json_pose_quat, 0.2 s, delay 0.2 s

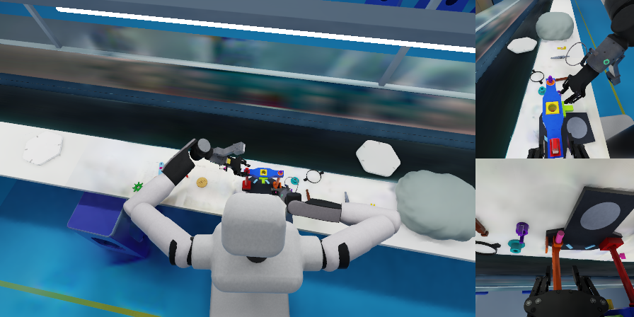R 354 -129 113, 58 12 -81, -11 99 7, 36. L 405 28 218, -4 -76 -65, -100 7 -2, 40. Camera -113 34 1297, 47 3 -88, 2 -100 -2
{"right": {"position": [0.354, -0.129, 0.113], "rotation": [0.307, -0.043, 0.949, 0.049], "gripper": 0.036}, "left": {"position": [0.405, 0.028, 0.218], "rotation": [0.300, 0.618, -0.666, 0.291], "gripper": 0.040}}

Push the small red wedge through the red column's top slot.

{"right": {"position": [0.356, -0.152, 0.099], "rotation": [0.231, -0.222, 0.947, -0.001], "gripper": 0.059}, "left": {"position": [0.418, 0.138, 0.232], "rotation": [0.194, 0.560, -0.760, 0.268], "gripper": 0.028}}
